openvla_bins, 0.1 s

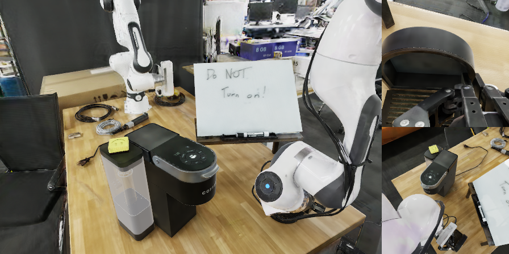R 392 254 785, 62 34 70, 65 27 -71, 9. Camera 669, -4 -87 -48

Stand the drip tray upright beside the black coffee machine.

128 128 128 128 127 128 1
